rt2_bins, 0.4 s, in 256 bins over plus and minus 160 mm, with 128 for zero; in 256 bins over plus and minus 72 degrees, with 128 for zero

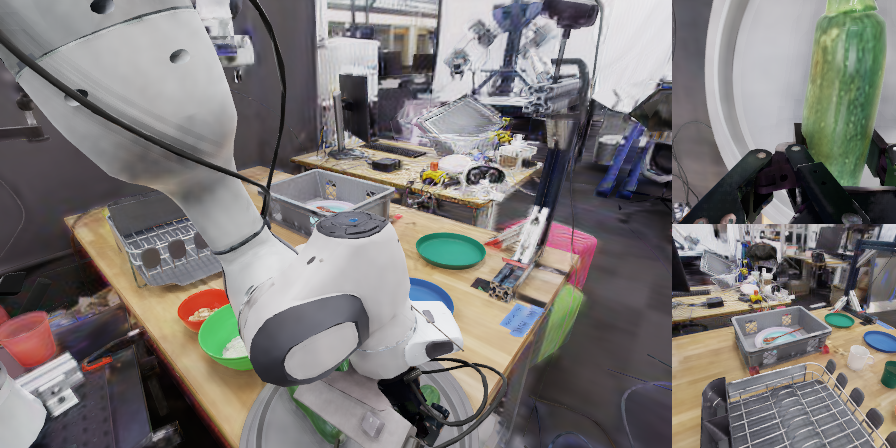R 473 -314 26, 18 -9 -98, -21 97 -12, 44. Camera 235 -523 502, 51 75 -43, 81 -58 -5

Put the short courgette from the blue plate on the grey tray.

0 128 128 128 128 128 128 243
